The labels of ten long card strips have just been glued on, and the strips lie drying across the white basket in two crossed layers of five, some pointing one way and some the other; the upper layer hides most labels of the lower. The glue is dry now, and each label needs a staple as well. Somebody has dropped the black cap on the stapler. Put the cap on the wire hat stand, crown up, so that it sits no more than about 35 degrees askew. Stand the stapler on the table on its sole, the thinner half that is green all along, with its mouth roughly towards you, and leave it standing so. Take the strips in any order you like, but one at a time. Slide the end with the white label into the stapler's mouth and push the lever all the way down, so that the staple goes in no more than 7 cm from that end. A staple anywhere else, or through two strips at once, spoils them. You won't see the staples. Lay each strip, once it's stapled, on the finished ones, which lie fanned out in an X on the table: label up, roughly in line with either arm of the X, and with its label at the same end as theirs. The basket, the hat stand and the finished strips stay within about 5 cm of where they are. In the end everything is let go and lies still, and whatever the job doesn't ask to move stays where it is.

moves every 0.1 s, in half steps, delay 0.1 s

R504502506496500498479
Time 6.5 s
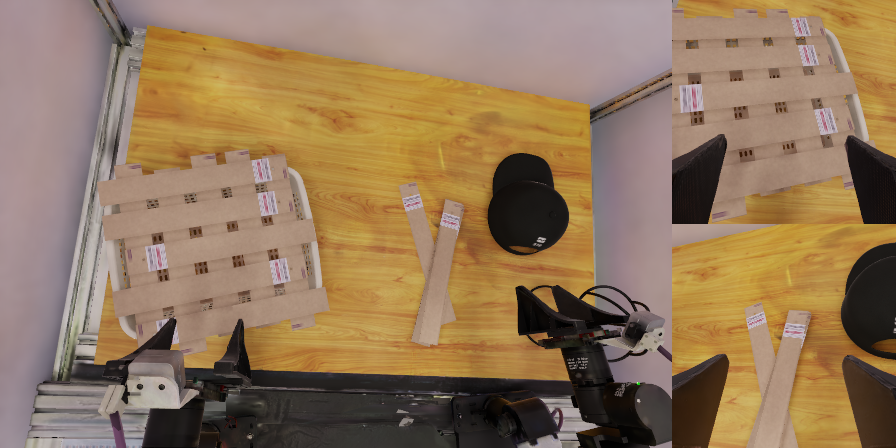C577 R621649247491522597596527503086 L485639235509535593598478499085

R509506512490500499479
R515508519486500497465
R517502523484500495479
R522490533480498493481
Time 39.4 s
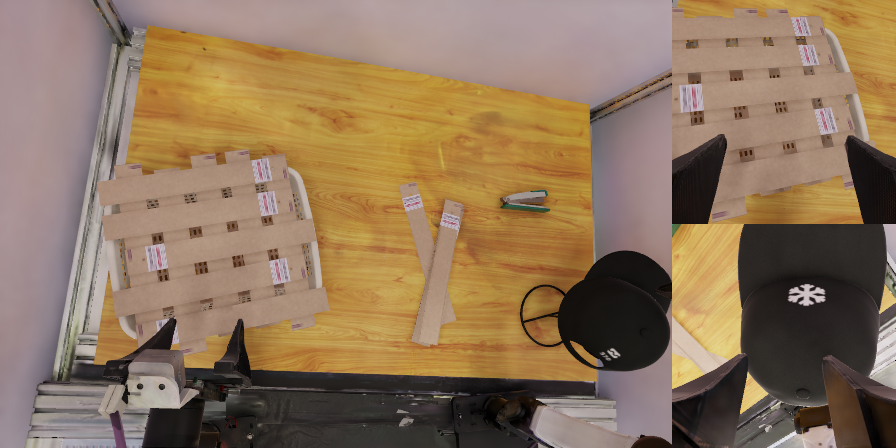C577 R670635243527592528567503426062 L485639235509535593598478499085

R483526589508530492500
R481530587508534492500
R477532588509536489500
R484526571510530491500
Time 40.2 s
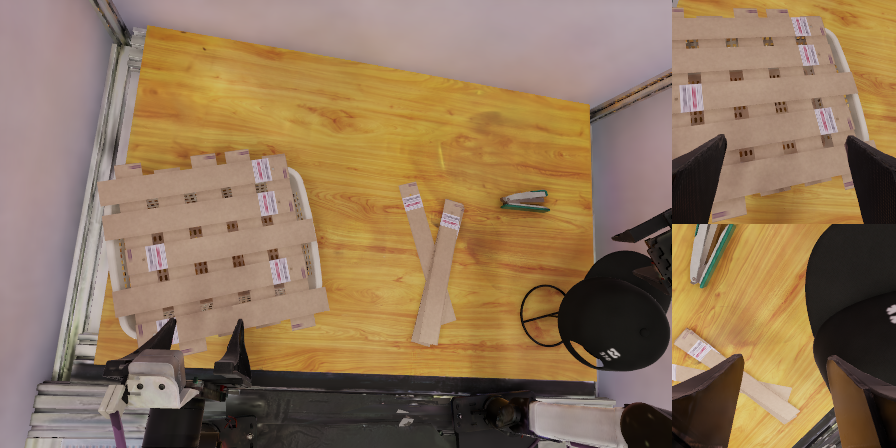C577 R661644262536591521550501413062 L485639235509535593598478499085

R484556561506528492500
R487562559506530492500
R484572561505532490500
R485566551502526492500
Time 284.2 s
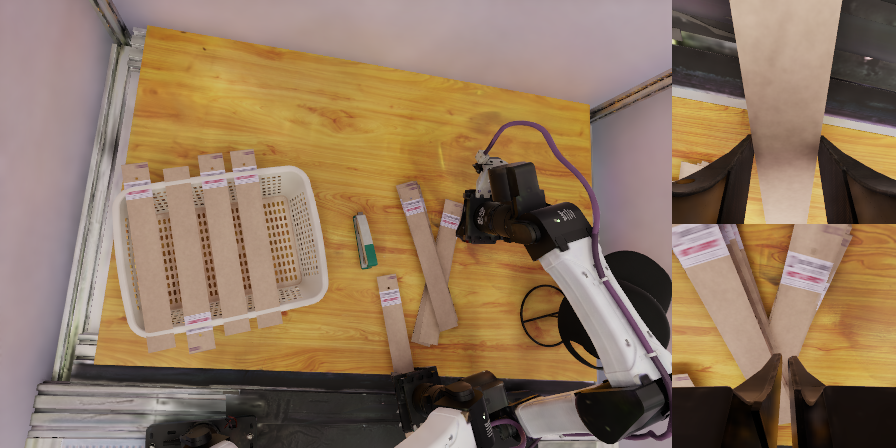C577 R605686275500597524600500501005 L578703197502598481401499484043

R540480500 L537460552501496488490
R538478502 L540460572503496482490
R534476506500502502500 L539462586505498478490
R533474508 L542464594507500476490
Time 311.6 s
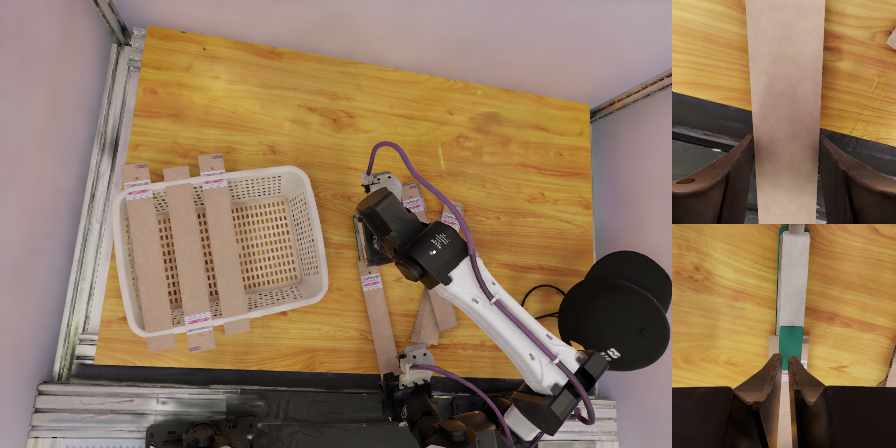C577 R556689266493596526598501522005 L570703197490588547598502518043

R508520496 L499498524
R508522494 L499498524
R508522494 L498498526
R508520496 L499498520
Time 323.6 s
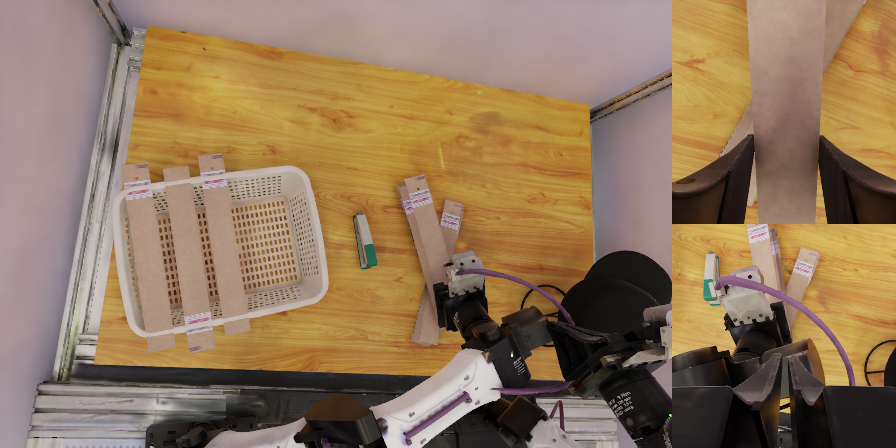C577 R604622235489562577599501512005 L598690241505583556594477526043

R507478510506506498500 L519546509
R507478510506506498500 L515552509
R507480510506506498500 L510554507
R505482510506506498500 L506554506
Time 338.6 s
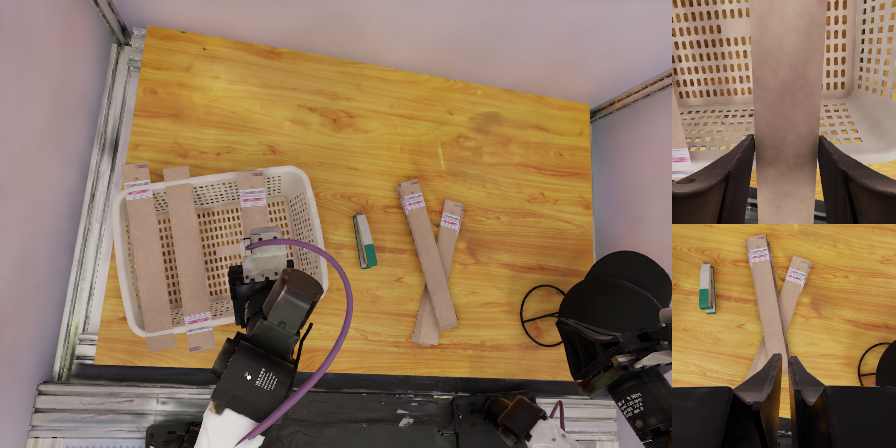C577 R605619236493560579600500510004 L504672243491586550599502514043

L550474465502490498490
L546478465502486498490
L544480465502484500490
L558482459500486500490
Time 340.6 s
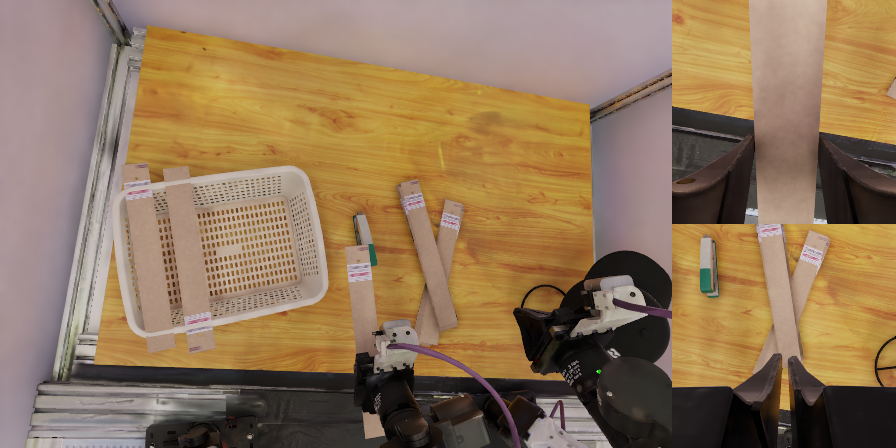C577 R596633240492570571599499512004 L551672211494587550599500513043

R459566512484496501500 L536526468498492506490
R455568511482496499500 L534534466498492504490
R453566511484496501500 L534538468498490502490
R447576513480494501500 L544548459498490502490
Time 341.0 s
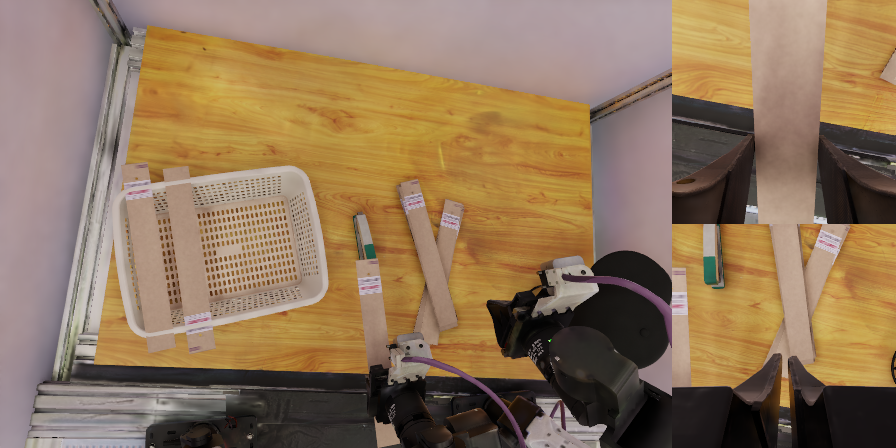C577 R591641242492576565599499513004 L557677206493587549599501512043

R458568508484496499500 L538540466498492502490
R458570508482496499500 L542546465496490500490
R456570509482496499500 L542548467496490498490
R451578511480494499500 L548554463494490498490
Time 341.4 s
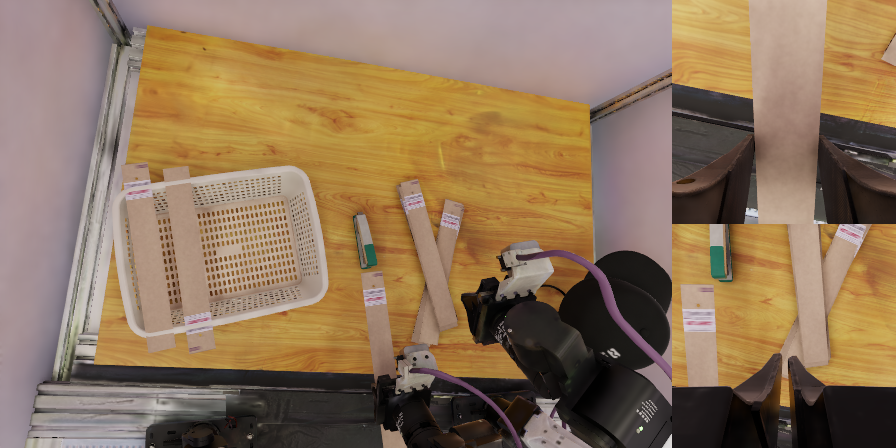C577 R584650245491581558599500515004 L563685200492587549599502514043

R445592511476494497500 L542562463494492500490
R444594509474494498500 L532560472494492500490
R444590507476494499500 L525552482494490498490
R446588507476494499500 L516548495496492498490
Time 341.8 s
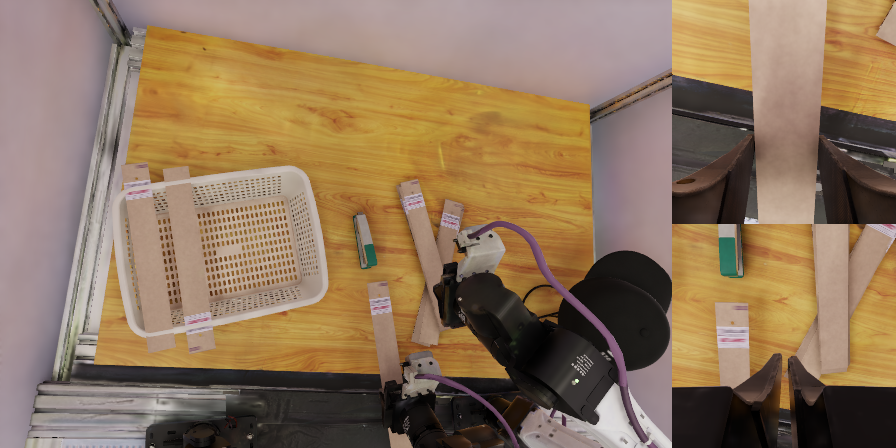C577 R577662247492587549599499517004 L568693195492588547599501514043

R444582509478494499500 L504552500496492502490
R444578509478494499500 L496556500496494506490
R445568511480496501500 L488548501496494508490
R448554509484496503500 L486538501496494508490
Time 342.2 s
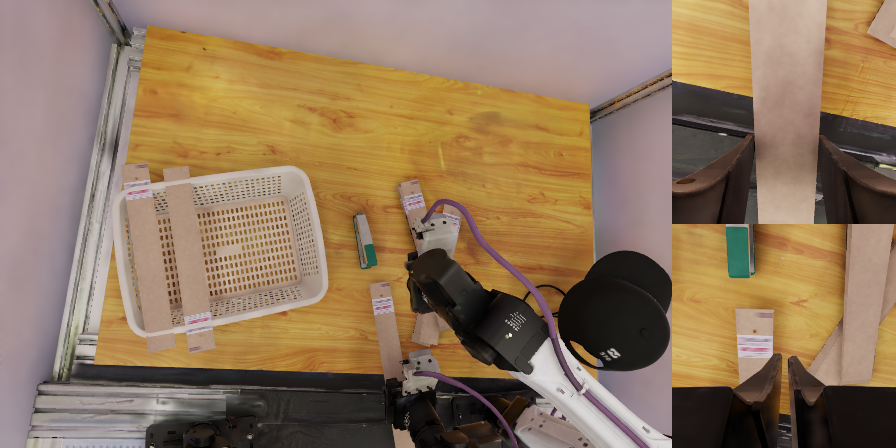C577 R569678250494593536598498520004 L571698195495588547599498515043

R456540507486496503500 L484526501496494508490
R464532504488496503500 L484520501496494508490
R470526502490496503500 L482518499497494510490
R478524497492498500500 L480520499497494510490
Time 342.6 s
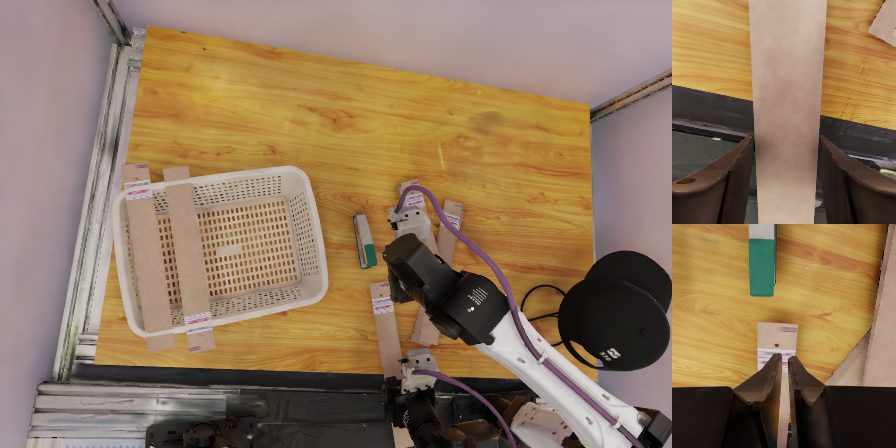C577 R564683251494595531598500521004 L571699195496588547599497515043

R482520497492498500500 L482518499497496510490
R482516497494498500500 L486514499496496508490
R482516497494498500500 L486506499498498506490
R484518497494498500500 L490500501
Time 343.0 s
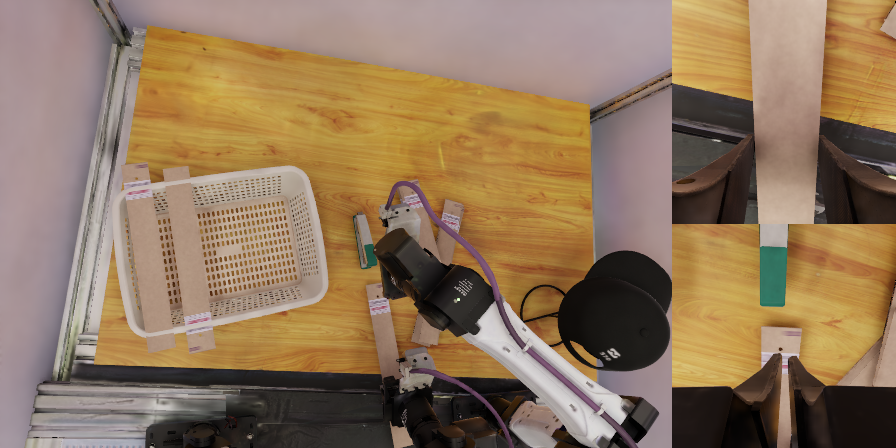C577 R562686252493596528598500521004 L571702195493589546599500516043

R484518495492498500500 L494498502
R488514495494498500500 L496498502
R490508495
R494504492
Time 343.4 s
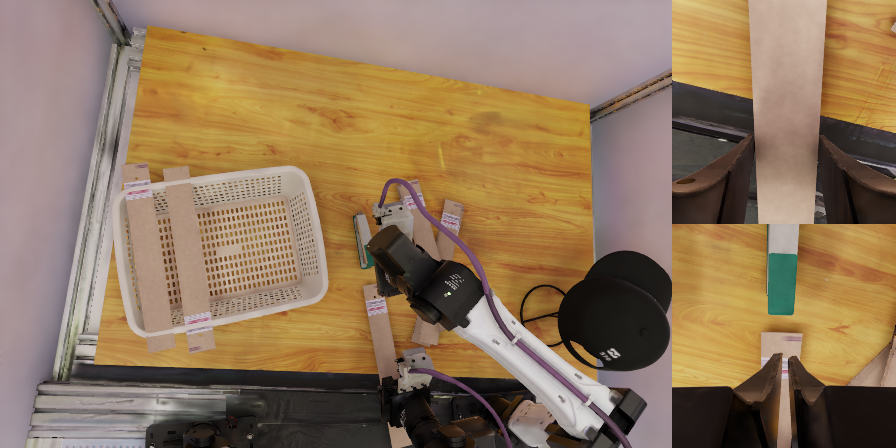C577 R561689253493596526598501522004 L570702194491589545599501517043

R496502492
R496502492
R496502492
R498502494
R500502494
R502502496
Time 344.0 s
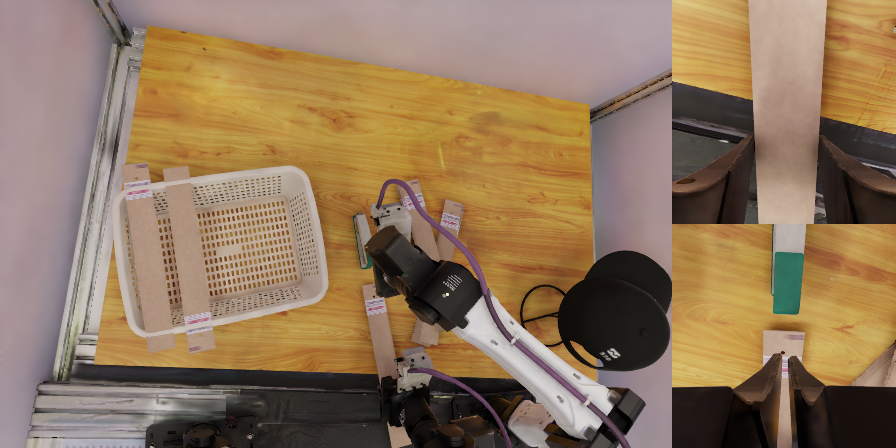C577 R560689252493596526597501522004 L569702195491589545599501517043

R502502498
hold
hold
R504500498
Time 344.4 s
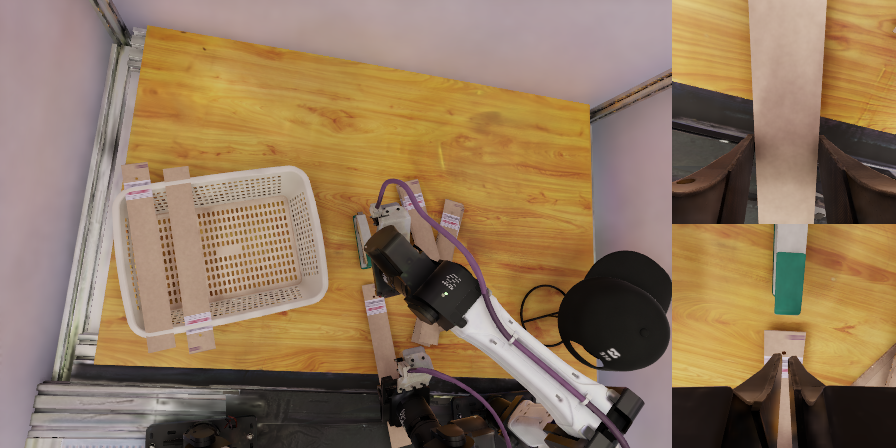C577 R559689252493596526597502522004 L569702195491589545599501517043

R504500498
R504498498
hold
hold
hold
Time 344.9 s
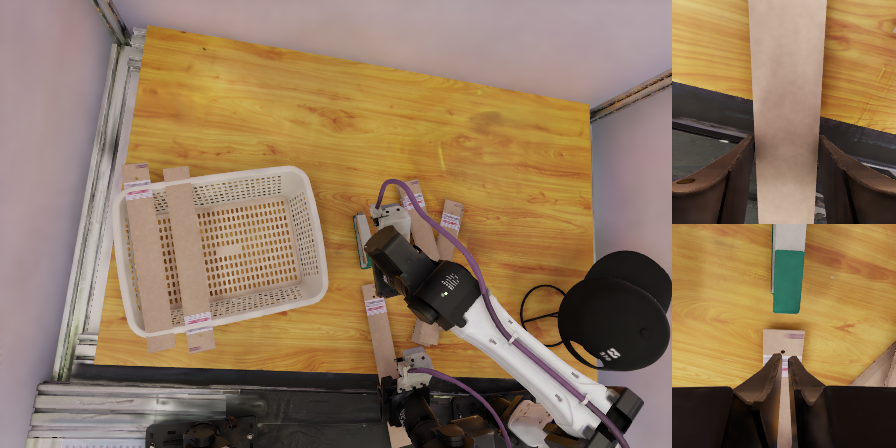C577 R560689252493597525597501522004 L569702195491589545599501517043

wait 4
R495500518 L499492516
R492502537 L496488532
R492502537 L496488530
R496510536 L496488530
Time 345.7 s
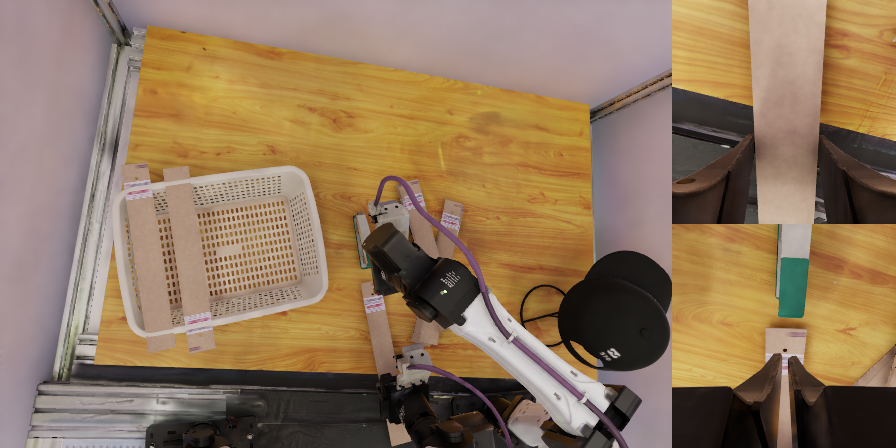C577 R557688255492596526597502522004 L568702198489589545598502519043

R506512534 L499488524
R504510536 L501486522
R504508530 L505486520
R505510524 L505490516
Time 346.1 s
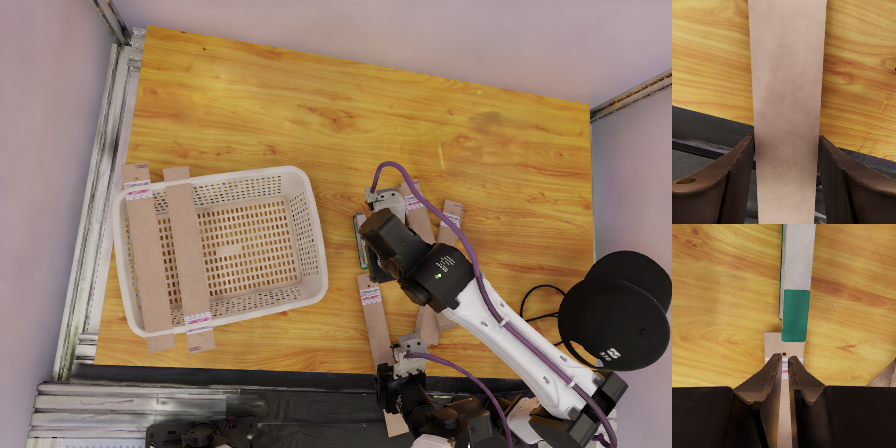C577 R557689260492596526598502521004 L567702201489589545598503518043

R505508520 L507492512
R503508522 L505494510
R503510524 L507494514
R505510524 L505494514
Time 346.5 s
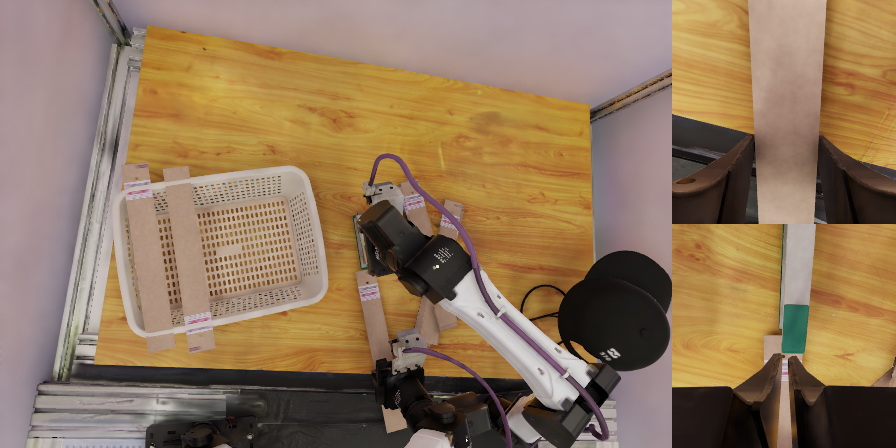C577 R556689262492596526598502522004 L566702202488589545598504518043

R505510522 L507494514
R507508514 L506492508
R508508508 L508490506
R508508506 L508490504
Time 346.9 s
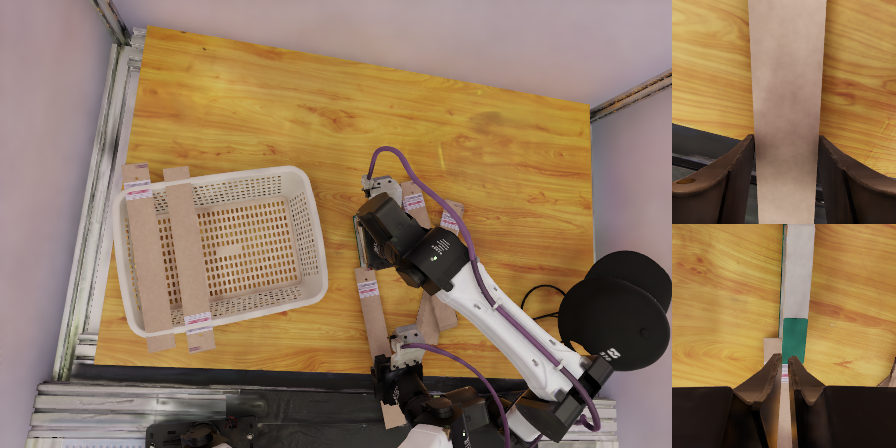C577 R556689264492596526598502522004 L566703204489589545598504518043

R508508506 L506490504
R508508506 L506490502
R506506506 L506490502
R504504504 L506490502
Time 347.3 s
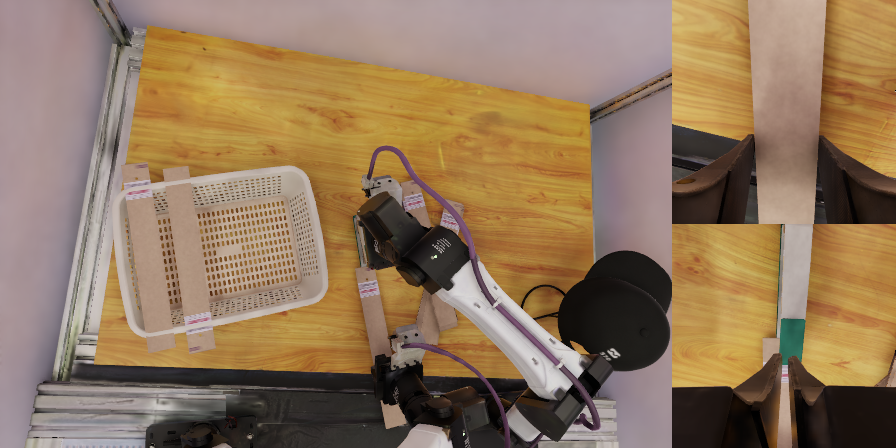C577 R556689264493596525597502522004 L566703204489589545598503517043

L506492502
L504496502
hold
hold
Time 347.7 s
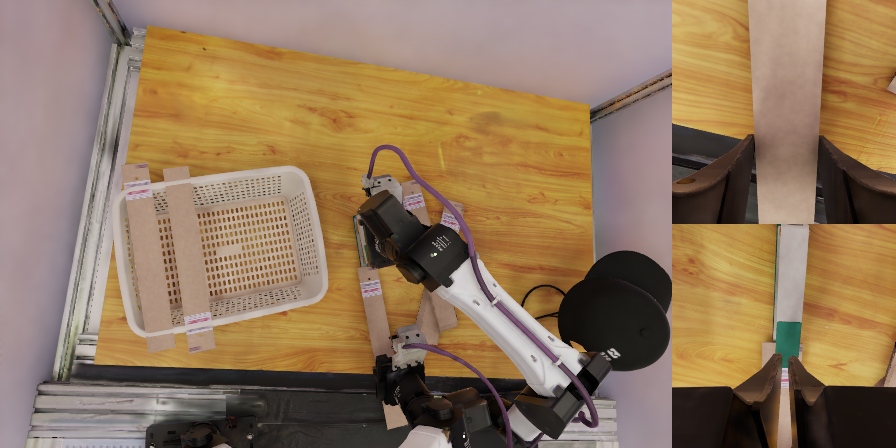C577 R557690265493597525597501523004 L567702204491589545599502517043

hold
R500504500 L499498510
R500508500 L497498520
R502512500 L494498532
R502516500 L494498538
R504520500 L494498540
R504524500 L496500536
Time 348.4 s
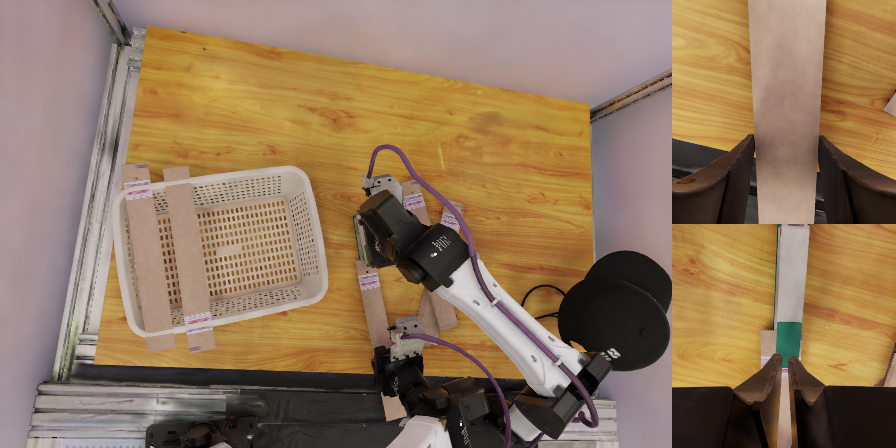C577 R557690265493597525597501523004 L566702209490589545598502518043

R506524500 L498500526
R504520500 L497504520
R504516500 L499508516502502502490
R504516498 L497510514504502502490
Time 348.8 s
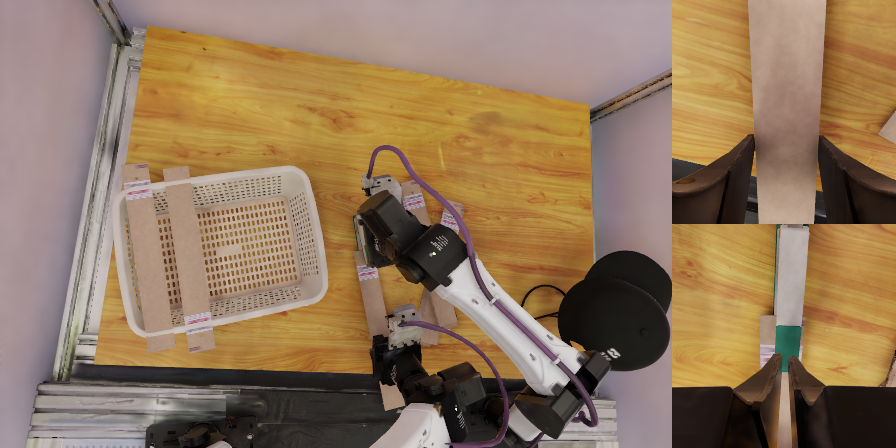C577 R557691265493597525597501523004 L566702213490589545598502518043

R504516498 L499510512
R504516498 L499516510506502502490
R504510498 L498520508506500502490
R500504502 L498524506508500504490
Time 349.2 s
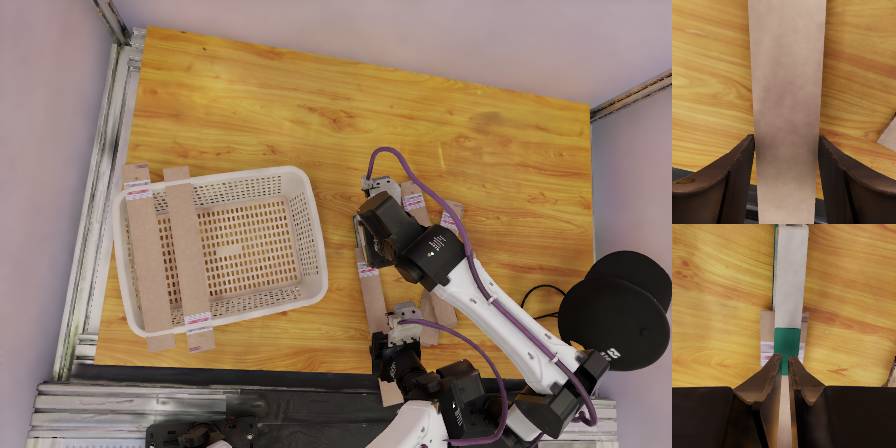C577 R557693265493597525597501523004 L565703215491588547599501517043

R500500502 L498520504506500502490
L500518502
L498516500
L500512498
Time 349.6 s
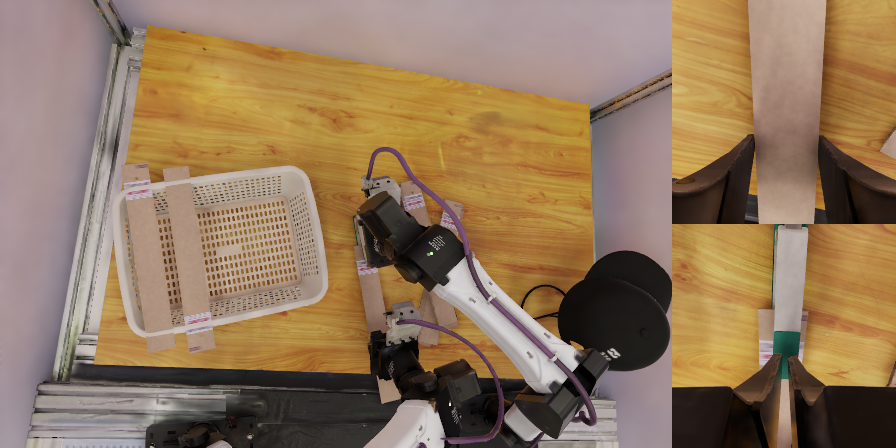C577 R557693265493597525597501523004 L565704216491587549599501517043

L500512498
L500512498
L498512498
L498512498
L498512498
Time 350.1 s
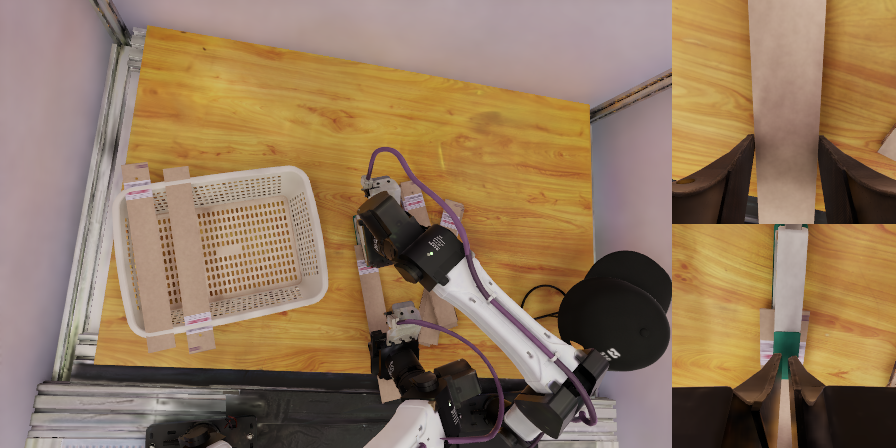C577 R557693265493597525597501523004 L565704216491586550599500517043

L498510498
L498510498
L498508498
L500504498
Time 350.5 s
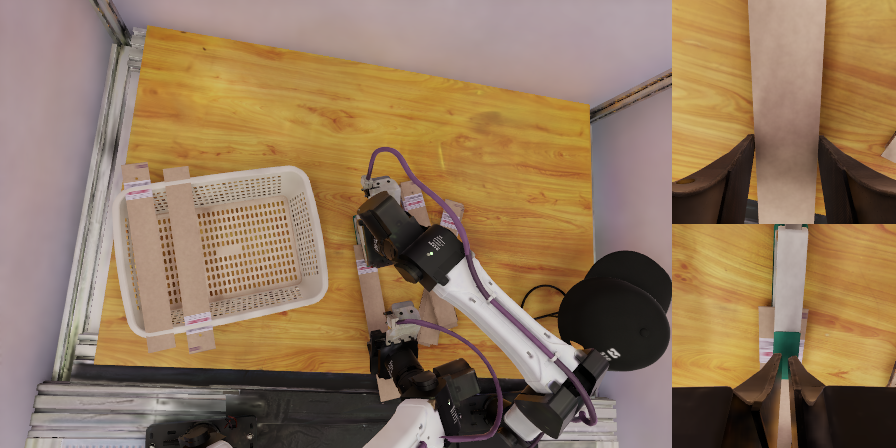C577 R557693265493597525597501523004 L565705216490586550599501517043

hold
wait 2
R502510496
R502522496
R502534496
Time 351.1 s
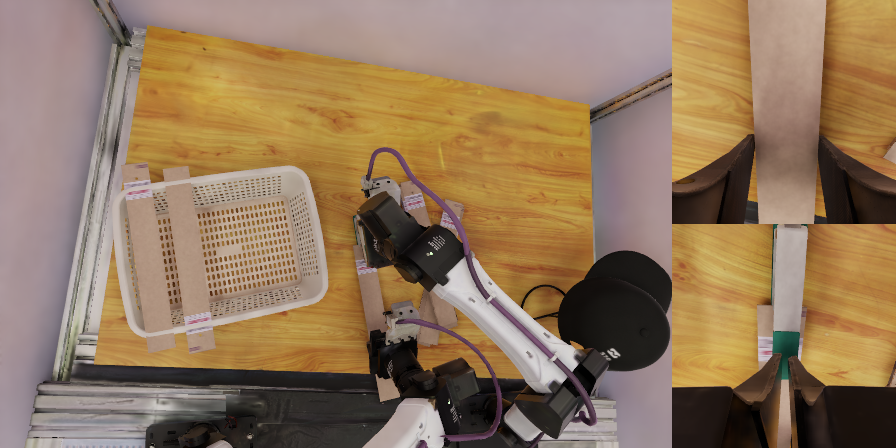C577 R558695264494597524597500523004 L565705216490586550599502517043

R496538500
R498550500
R500554500
R502560500
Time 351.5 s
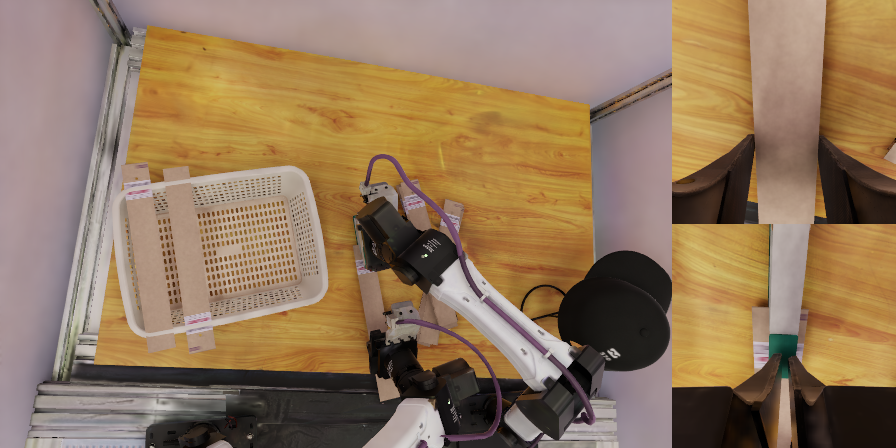C577 R558699263492597524597503523004 L565705216490586550598502517043

R500568500
R502578500
R502588500498502494500
R502600500496502492500
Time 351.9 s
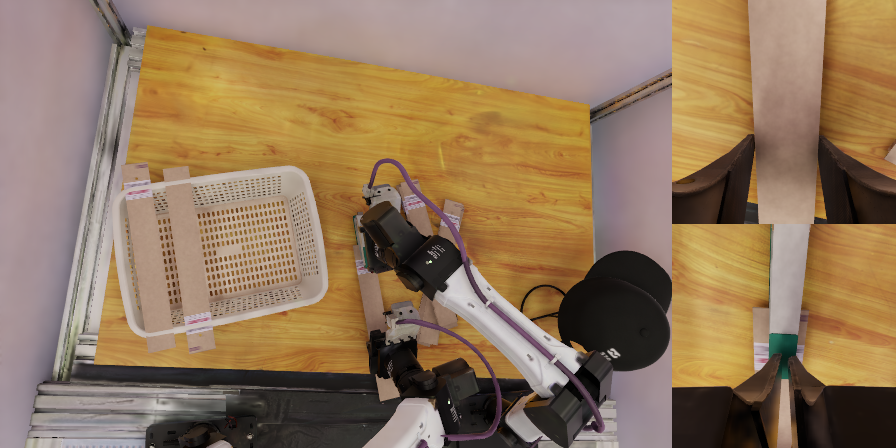C577 R558699263490596527597504523004 L565706216490586550598502517043

R504608498496502492500
R504616498496502492500
R504624498495502490500
R504626498493502490500 L500496500
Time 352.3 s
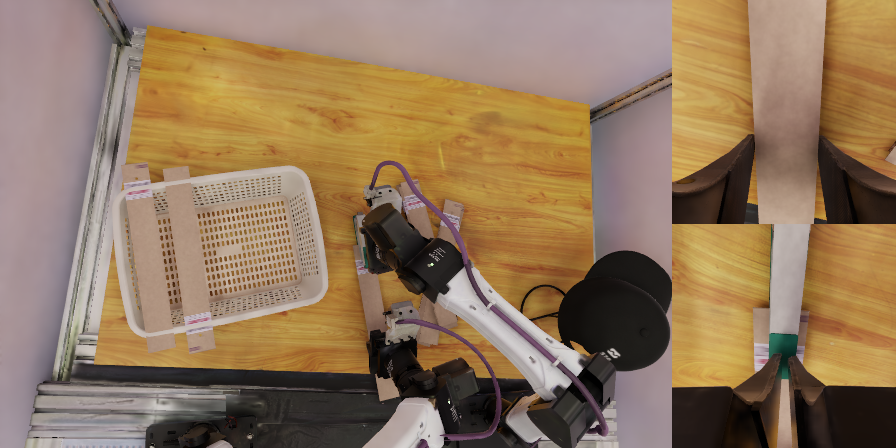C577 R558699263488595528597505523004 L565706216489586550598502517043

R504626498491502488500 L502496500
R504628500493502488500 L502496500
R504626500493502488500 L502496500
R504624500493502490500 L502496500
R504626502493502490500 L502496500
R502626502493502490500 L502496500
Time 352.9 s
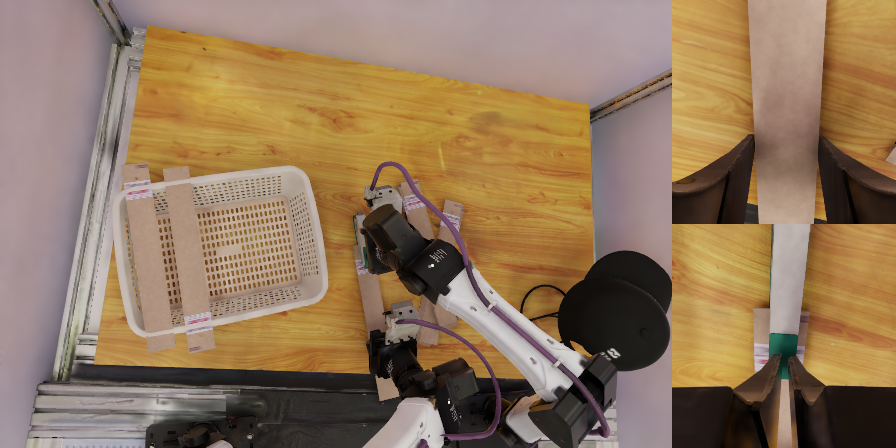C577 R558699263488595529597506523004 L565706216489586550598502517043

R502626502493502490500 L502496500
R502626502493502490500 L502496500
R502626502493502490500 L502496500
R502626504493502490500 L502496500
R502628504493502490500 L502496500
R502630504493502490500 L502496500
R502630504493502490500 L502496500
R500500500500500500500 L502496500
L502496500
R502512498 L502496500
R502516498
R502518498
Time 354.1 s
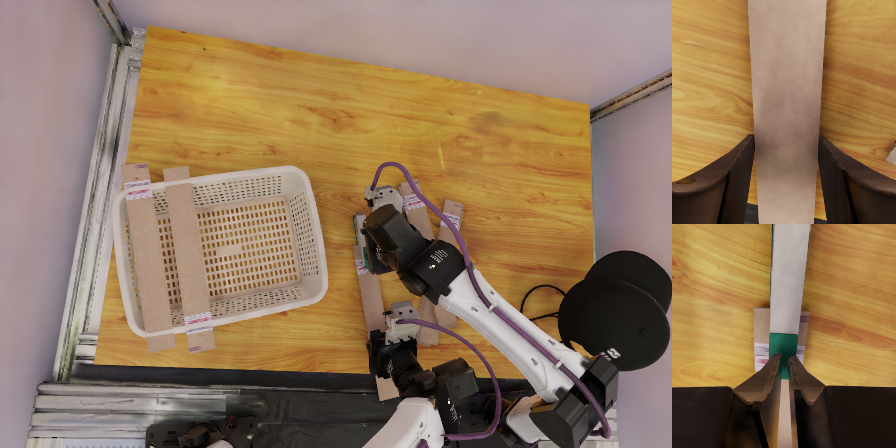C577 R558699263487595529597506523004 L565706216490586549598502517043

R502518498
R502518498
R502518498
R502518498
R502520498
R502520498
R502520498
R502498498494502492500
R504474498489502487500
R532464500487506487500
R562468498487510485500 L498504502
R572488494487510487500 L496508502
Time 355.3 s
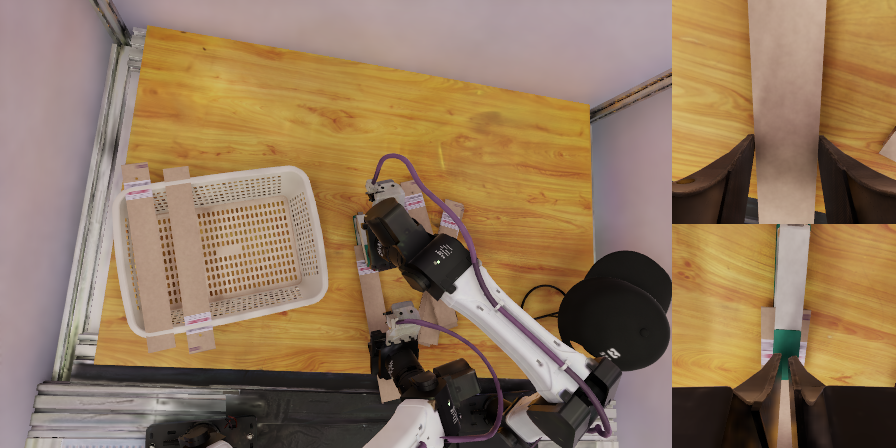C577 R559694264489596528597505522004 L565704216491587549598500517043

R584484497491510488500 L496508502
R584474499498510494500 L496508502
R574468498500506496500 L496508502
R576460503504508500500 L499502486
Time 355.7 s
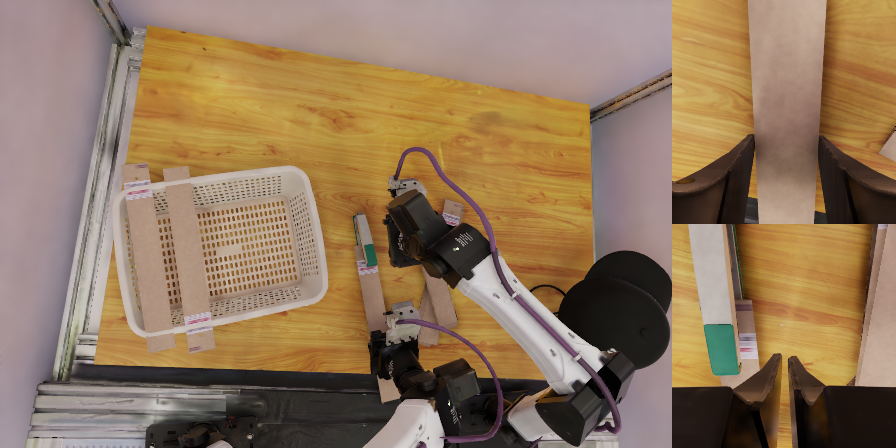C577 R571694264496598522599500516004 L566704216491587549598500517043

R579460507504508502500 L502498472498500504490
R566472502502506500500 L504498468
R568472506502506502500 L511494455
R572472506502506502500 L517494447498498500490
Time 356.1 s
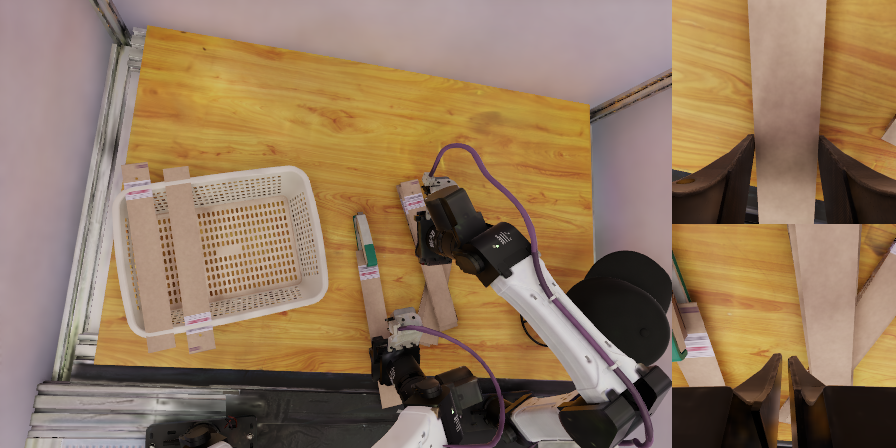C577 R585690266498597522600500509004 L566704212491587549599501516043

R558478501 L513496455
R564472504502506500500 L521496445496498502490
R566472504502504500500 L526496438494496502490
R574474502502506500500 L547482447494496502490
